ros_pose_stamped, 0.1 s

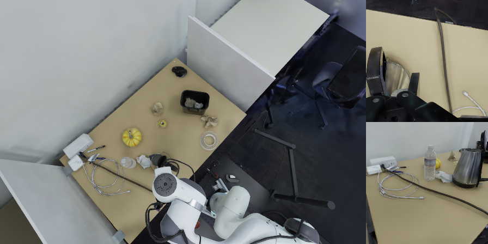R 291 150 384, -6 16 -98, -14 97 17, 88. Camera 273 49 1300, 21 -22 -95, -75 -66 -1
pose: {position: {x: 0.2909, y: 0.1498, z: 0.3842}, orientation: {x: 0.075, y: -0.993, z: -0.085, w: 0.025}}
gripper: {position: 0.0877}

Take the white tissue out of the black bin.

pose: {position: {x: 0.2964, y: 0.1375, z: 0.3814}, orientation: {x: 0.091, y: -0.992, z: -0.087, w: 0.028}}
